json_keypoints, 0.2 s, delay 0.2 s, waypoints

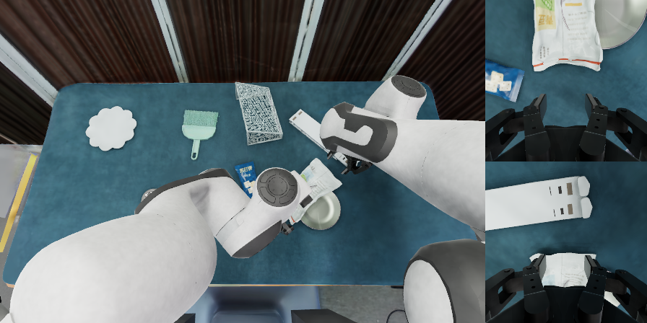R 504 -302 77, -10 12 -99, -81 -59 1, 50. L 355 -92 76, 4 -6 -100, -81 -58 1, 50. Camera 216 -15 849, 36 0 -93, -3 -100 -1
{"right": {"points": [516.4, -316.1, 195.7, 532.5, -281.1, 76.8, 475.9, -322.1, 77.6]}, "left": {"points": [350.6, -85.0, 195.8, 326.5, -112.4, 76.3, 383.2, -71.8, 75.9]}}

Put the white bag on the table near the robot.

{"right": {"points": [523.0, -321.6, 185.9, 539.7, -286.6, 67.1, 482.9, -327.4, 67.7]}, "left": {"points": [354.9, -93.1, 185.7, 330.3, -120.1, 66.2, 386.4, -78.3, 65.6]}}
